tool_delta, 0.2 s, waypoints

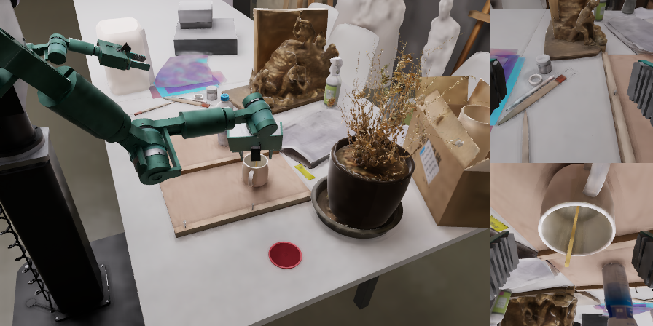R 39 672 927, 6 87 48, -100 6 1, 80. L -384 548 1355, 84 40 37, 40 1 -92, 80. Camera 806, 0 60 80, 100 -1 0

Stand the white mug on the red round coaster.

R478522514498498507500 L500500500500500500500
